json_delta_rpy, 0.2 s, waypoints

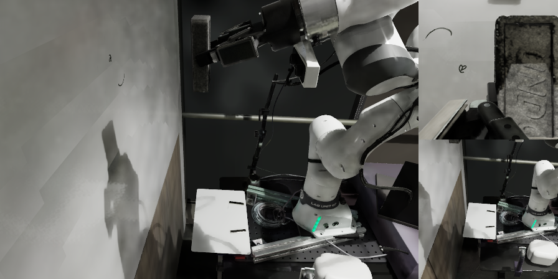R 389 232 733, 92 -5 -38, 6 100 0, 50. Camera 362 741 893, 3 -83 -56, -100 -3 0

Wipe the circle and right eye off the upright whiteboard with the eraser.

{"arm": {"position": {"x": 9.4, "y": -5.5, "z": -60.5}, "rotation": {"roll": -0.3, "pitch": -0.2, "yaw": -14.9}, "grip": 0.33}}
